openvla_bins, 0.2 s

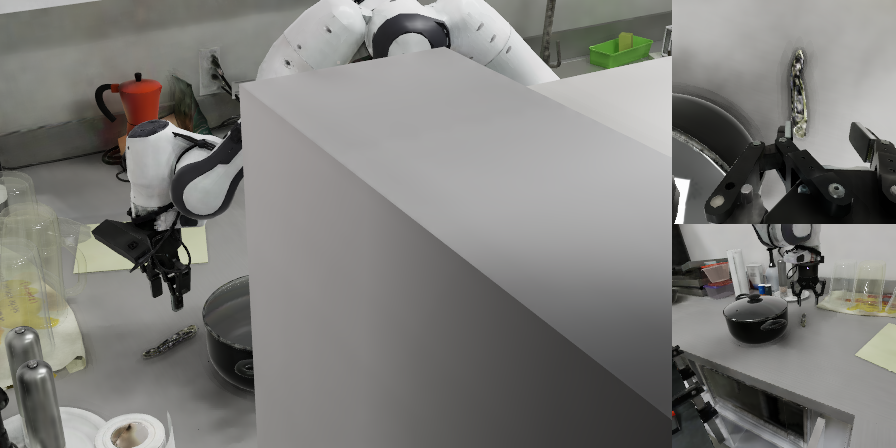R -308 138 1712, 0 88 48, -70 -34 63, 60. Camera 1025, 0 -88 -48

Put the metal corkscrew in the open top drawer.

128 138 128 128 122 125 158
